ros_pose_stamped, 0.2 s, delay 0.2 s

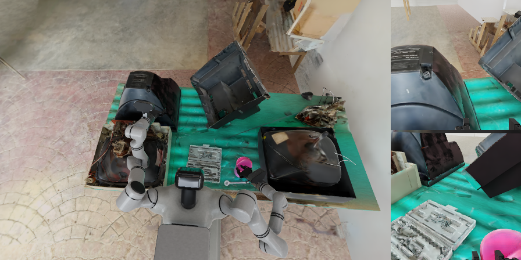R 271 -290 152, 66 48 -57, 59 -81 0, 28. L 521 229 366, 80 -13 -59, -15 -99 2, 62. Camera -146 -35 1379, 48 3 -88, 8 -100 1
right_pose: {position: {x: 0.2706, y: -0.2900, z: 0.1520}, orientation: {x: -0.843, y: -0.274, z: -0.440, w: 0.141}}
right_gripper: {position: 0.0276}
left_pose: {position: {x: 0.5214, y: 0.2289, z: 0.3658}, orientation: {x: 0.890, y: -0.062, z: 0.450, w: 0.041}}
left_gripper: {position: 0.0620}

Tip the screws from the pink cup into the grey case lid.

right_pose: {position: {x: 0.2328, y: -0.3160, z: 0.2090}, orientation: {x: -0.844, y: -0.274, z: -0.438, w: 0.142}}
right_gripper: {position: 0.0284}
